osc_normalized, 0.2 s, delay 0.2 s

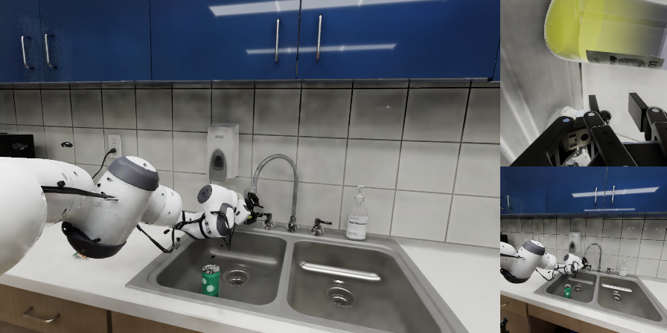R 923 -144 66, 82 -40 -41, 44 0 90, 35. Camera -101 -347 432, 96 24 -15, 25 -97 3

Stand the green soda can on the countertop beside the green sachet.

[-0.087, 0.002, -0.003, 0.001, 0.003, 0.003, -0.52]
